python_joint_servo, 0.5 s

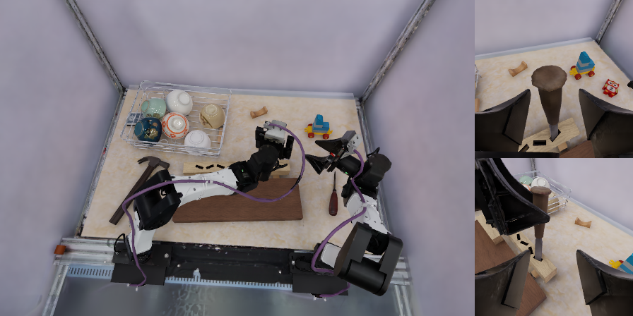R joints -21 73 32 43 -74 2, 333 -261 235, 61 79 1, 79 -61 -1, 66. L joints -61 116 85 25 -40 -9, 382 -147 233, 94 -34 -9, -33 -94 9, 69. Camera -98 -30 987, 46 2 -89, 5 -100 0
right.servo_j([-0.371, 1.279, 0.565, 0.750, -1.287, 0.028])
right.gripper.move(0.066)
left.servo_j([-1.057, 2.029, 1.489, 0.430, -0.706, -0.161])
left.gripper.move(0.069)

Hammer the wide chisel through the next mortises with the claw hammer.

right.gripper.move(0.065)
left.servo_j([-1.188, 1.759, 1.138, 0.475, -0.838, -0.187])
